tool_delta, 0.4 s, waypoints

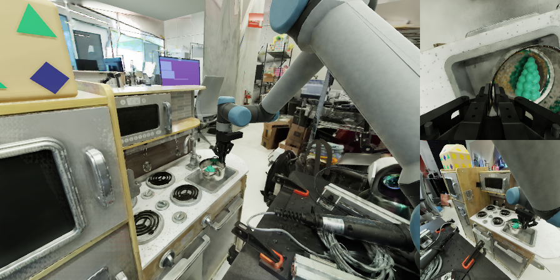R 76 394 760, 0 100 0, -80 0 -60, 6. Camera 484, 1 36 93, 100 -4 0

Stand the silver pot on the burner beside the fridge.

R501506482500500500494
